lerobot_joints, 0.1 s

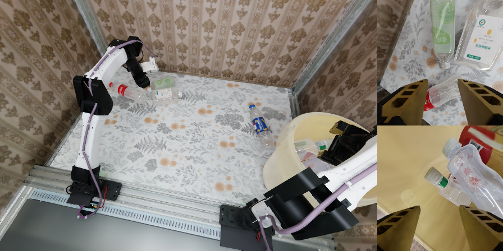R joints -54 82 89 -78 -26 60, 237 -487 259, 51 3 -86, -82 32 -48, 70. L joints -7 142 142 -73 4 49, 540 261 107, 27 -8 -96, -77 -61 -17, 54. Camera -92 -100 751, 53 10 -84, 19 -98 0
{"right_j1.pos": -54.0, "right_j2.pos": 81.6, "right_j3.pos": 88.9, "right_j4.pos": -78.3, "right_j5.pos": -25.8, "right_j6.pos": 60.4, "right_grip.pos": 75, "left_j1.pos": -6.8, "left_j2.pos": 141.8, "left_j3.pos": 141.5, "left_j4.pos": -72.7, "left_j5.pos": 4.0, "left_j6.pos": 49.1, "left_grip.pos": 57}

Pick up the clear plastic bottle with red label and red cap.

{"right_j1.pos": -55.2, "right_j2.pos": 80.4, "right_j3.pos": 96.8, "right_j4.pos": -87.9, "right_j5.pos": -23.4, "right_j6.pos": 55.2, "right_grip.pos": 76, "left_j1.pos": -6.8, "left_j2.pos": 141.8, "left_j3.pos": 141.5, "left_j4.pos": -72.7, "left_j5.pos": 4.0, "left_j6.pos": 49.1, "left_grip.pos": 56}
